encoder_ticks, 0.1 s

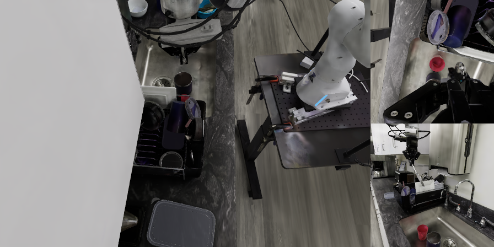R joints 12 4 -5 -102 2 104 91, 569 80 379, -4 2 -100, 100 9 -3, 9. Camera 598 572 926, -3 -46 -89, -100 7 0
2190,2092,1988,886,2068,3234,3078,9

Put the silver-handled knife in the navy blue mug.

2164,2066,1966,805,2107,3305,3014,0
